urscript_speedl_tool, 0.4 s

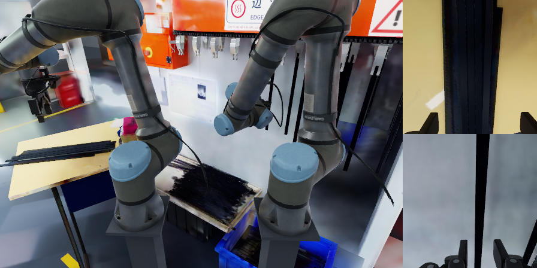R 280 409 1075, 55 42 72, 80 0 -60, 31. L -666 397 934, 1 100 0, 23 -1 -97, 88. Camera 577, -1 46 89, 100 2 0

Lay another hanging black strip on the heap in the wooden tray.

speedl(in_tool([0.035, 0.004, 0.076, 0.00, 0.00, 0.00]), a=5) # right
rq_move(163) # right
speedl(in_tool([0.000, 0.000, 0.000, 0.00, 0.00, 0.00]), a=5) # left
rq_move(0) # left
